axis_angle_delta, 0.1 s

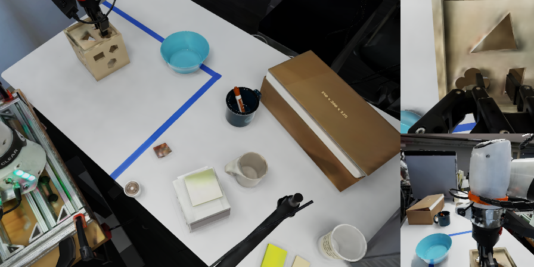R 419 257 138, 0 -1 -100, -4 100 -1, 32. Camera 219 -544 842, 28 36 -89, 79 -61 0

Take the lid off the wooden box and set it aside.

position: -0.2 -0.1 0.5; gripper: 0.0
